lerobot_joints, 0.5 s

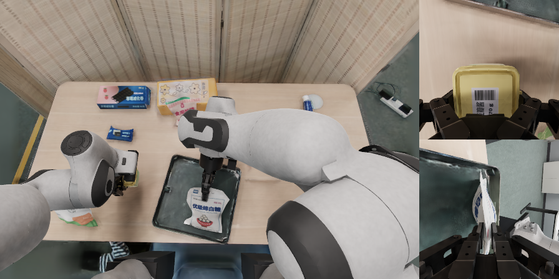R joints 12 18 13 -130 25 104 67, 277 2 113, -74 14 -65, -64 12 76, 11. L joints 2 -11 4 -167 2 157 49, 336 285 97, 0 0 -100, -100 -1 0, 65. Camera 144 -23 913, 39 2 -92, 2 -100 -1
{"right_j1.pos": 12.5, "right_j2.pos": 18.1, "right_j3.pos": 13.5, "right_j4.pos": -129.9, "right_j5.pos": 24.5, "right_j6.pos": 104.5, "right_j7.pos": 66.9, "right_grip.pos": 13, "left_j1.pos": 2.4, "left_j2.pos": -10.6, "left_j3.pos": 4.0, "left_j4.pos": -167.3, "left_j5.pos": 2.0, "left_j6.pos": 156.7, "left_j7.pos": 49.0, "left_grip.pos": 77}

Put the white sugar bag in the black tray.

{"right_j1.pos": 12.6, "right_j2.pos": 18.6, "right_j3.pos": 13.2, "right_j4.pos": -131.4, "right_j5.pos": 24.8, "right_j6.pos": 107.8, "right_j7.pos": 67.2, "right_grip.pos": 1, "left_j1.pos": 2.4, "left_j2.pos": -10.6, "left_j3.pos": 4.0, "left_j4.pos": -167.4, "left_j5.pos": 2.0, "left_j6.pos": 156.7, "left_j7.pos": 49.0, "left_grip.pos": 71}
